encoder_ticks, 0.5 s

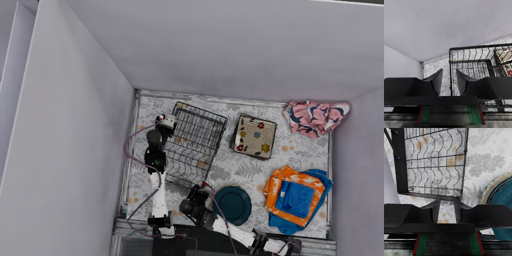R joints 70 140 138 -66 38 81, 259 192 117, 68 7 -73, -19 -94 -27, 35. L joints 9 117 123 -30 20 14, 579 351 305, 90 -19 -38, -24 -97 -8, 37. Camera 364 219 1533, 15 2 -99, 10 -100 0
2848,3644,3622,1299,2476,2967,35,2150,3379,3445,1703,2274,2210,37

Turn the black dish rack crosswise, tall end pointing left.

2850,3662,3616,1196,2544,2985,36,2150,3379,3445,1703,2274,2210,36
